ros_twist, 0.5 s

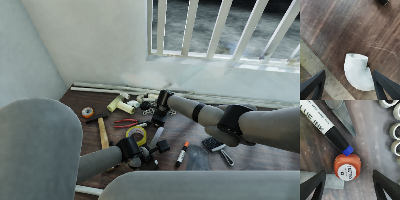R 538 19 28, 6 15 -99, 94 -34 0, 65. L 318 59 29, 14 -31 -94, -92 -40 -1, 68. Base. Camera 63 60 686, 70 0 -72, 0 -100 0

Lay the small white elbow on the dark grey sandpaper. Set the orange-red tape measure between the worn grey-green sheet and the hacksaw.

right_twist: {linear: {x: 0.001, y: 0.006, z: -0.018}, angular: {x: 0.00, y: 0.00, z: 0.00}}
right_gripper: {position: 0.067}
left_twist: {linear: {x: 0.002, y: -0.008, z: -0.020}, angular: {x: 0.00, y: 0.00, z: 0.00}}
left_gripper: {position: 0.069}
cmd_vel: {linear: {x: 0.000, y: 0.000}, angular: {z: 0.000}}
